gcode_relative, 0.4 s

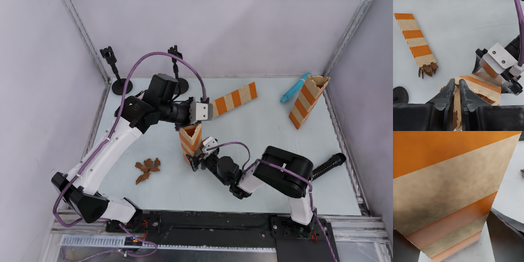R 272 80 94, 73 68 -4, 68 -73 1, 73. L 263 56 317, 25 -77 -58, -93 -2 -37, 4. Camera -184 21 963, 53 6 -85, 4 -100 -4

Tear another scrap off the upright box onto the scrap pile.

T1 G91 G1 X0.0 Y0.0 Z0.0 A0.0 B0.0 C0.0 S67.1
T2 G91 G1 X11.6 Y9.5 Z18.6 A-0.7 B-0.4 C-0.1 S0.0
